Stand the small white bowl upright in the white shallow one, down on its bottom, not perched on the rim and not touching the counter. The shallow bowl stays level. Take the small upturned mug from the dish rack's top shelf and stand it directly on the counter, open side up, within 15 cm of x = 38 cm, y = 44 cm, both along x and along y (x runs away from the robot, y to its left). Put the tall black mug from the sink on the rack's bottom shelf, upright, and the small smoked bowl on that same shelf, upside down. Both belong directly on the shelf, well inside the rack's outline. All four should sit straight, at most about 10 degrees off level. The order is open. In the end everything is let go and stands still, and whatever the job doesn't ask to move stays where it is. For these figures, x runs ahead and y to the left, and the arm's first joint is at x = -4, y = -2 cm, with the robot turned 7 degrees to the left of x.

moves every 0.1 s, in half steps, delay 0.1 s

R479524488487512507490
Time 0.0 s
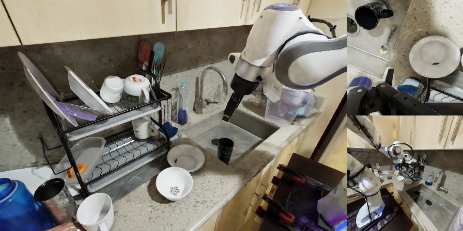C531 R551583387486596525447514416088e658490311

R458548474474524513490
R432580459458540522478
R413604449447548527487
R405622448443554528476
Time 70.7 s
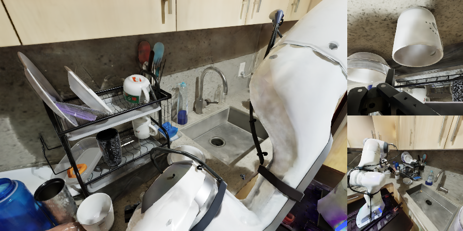C531 R485623329489572569401501484087e584510323

R510508499
R506508501
R502504502
hold
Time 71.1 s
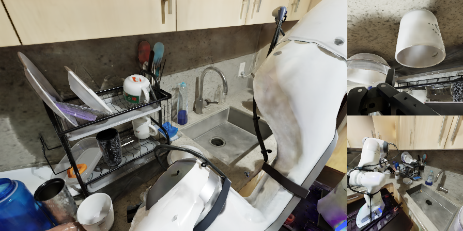C531 R486624328489573568401501483087e585509323

R502496502
R502494500
R500496500
hold
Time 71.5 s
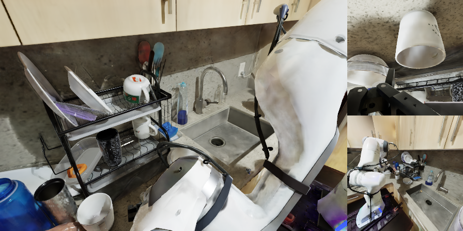C531 R486624328488574567402500482087e586508324

hold
hold
hold
hold
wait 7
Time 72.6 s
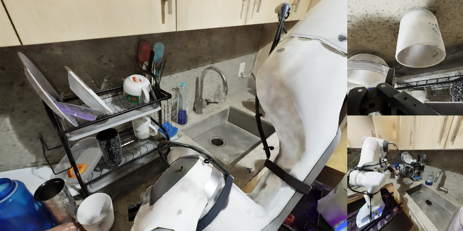C531 R486624328488573567402500482087e586508323

hold
hold
hold
hold
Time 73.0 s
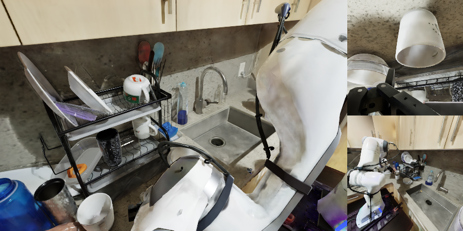C531 R486624328488573567402500482087e586508323

done
